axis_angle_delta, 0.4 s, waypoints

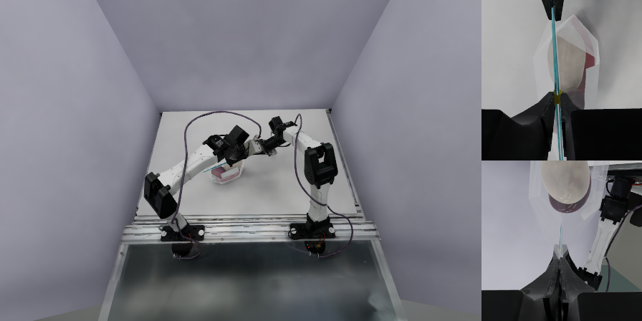R 332 -18 171, -21 83 -52, -88 -39 -26, 2. L 293 54 195, 40 -26 -88, -88 -38 -29, 7. Camera -152 13 951, 50 1 -87, -1 -100 -2

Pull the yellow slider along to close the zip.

right position: 0.0 0.1 0.2; rotation: 0.98 -0.06 0.21 0.4; gripper: 0.0
left position: -3.1 7.3 -0.2; rotation: 0.68 0.58 -0.44 0.7; gripper: 0.0
